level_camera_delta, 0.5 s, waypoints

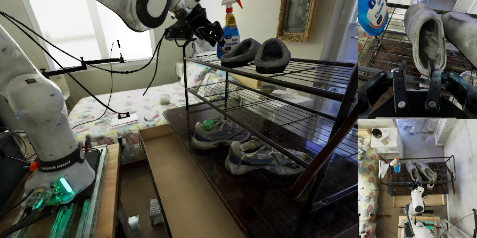R 143 42 713, 65 66 38, 50 0 -86, 45. Camera 444, -4 44 90, 100 9 0

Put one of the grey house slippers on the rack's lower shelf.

R554546533502498498499
